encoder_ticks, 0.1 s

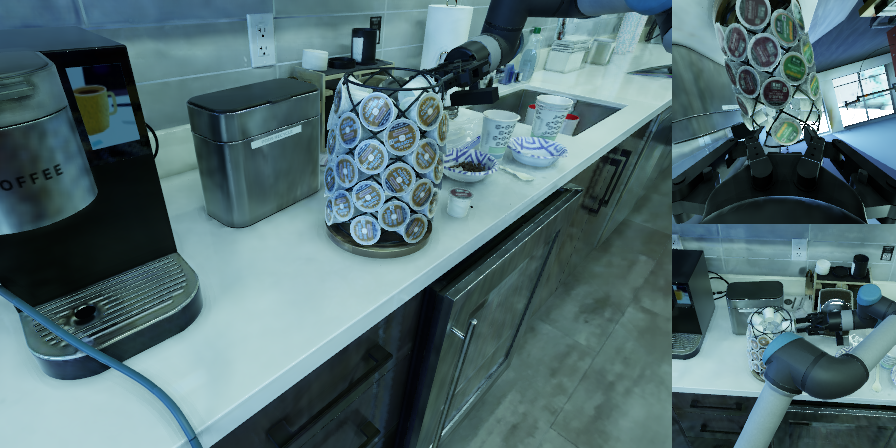R joints -200 -49 57 -22 -40 27, 615 115 243, -33 93 -15, -92 -28 28, 60. Camera 72 569 402, 74 -39 -54, -45 -89 2
-232,1492,2697,1799,1588,2351,60

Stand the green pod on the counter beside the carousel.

-230,1487,2704,1795,1590,2352,60
